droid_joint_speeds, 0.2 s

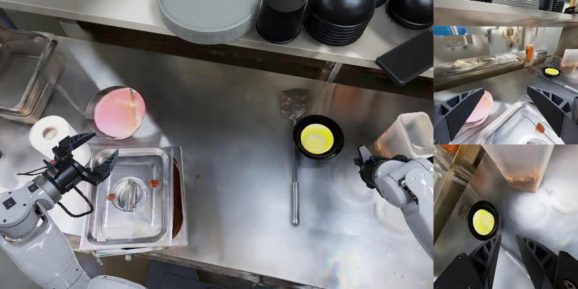R joints -22 -19 18 -105 159 4 -65, 488 -280 196, 45 8 -89, -67 -63 -40, 27. L joints 100 -73 -151 -118 -1 38 -83, 358 415 299, 89 -35 -29, -38 -92 -4, 90. Camera 87 45 1081, 40 9 -91, 22 -97 0

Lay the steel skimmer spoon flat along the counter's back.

[0.03, 0.37, 0.08, -0.30, 0.15, 0.05, -0.04, 0.67, 0.00, 0.00, 0.00, 0.00, 0.00, 0.00, 0.00, 0.00]
